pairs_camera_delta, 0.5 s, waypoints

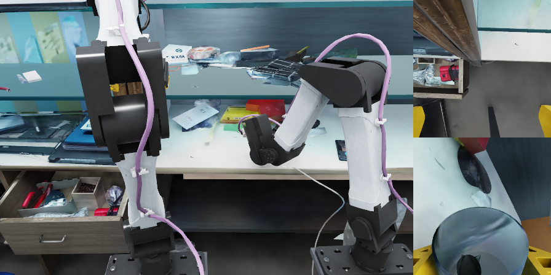R 235 4 911, 51 -22 83, 43 -77 -47, 54. L -161 -121 684, 0 52 85, 100 -1 1, 93. Camera 540, -1 -86 -51

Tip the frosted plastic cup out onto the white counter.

R: position x=-26 y=+0 z=+4 rotation rx=-22.9 ry=+6.3 rz=-36.2 grip=-3
